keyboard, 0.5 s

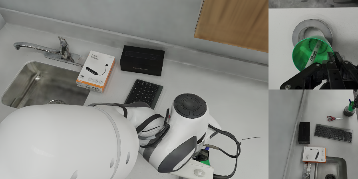R 171 764 215, 16 99 -6, -95 17 27, 4. Camera 911, 0 84 54, 100 0 0

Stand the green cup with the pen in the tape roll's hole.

> d11 f6 s10 x3
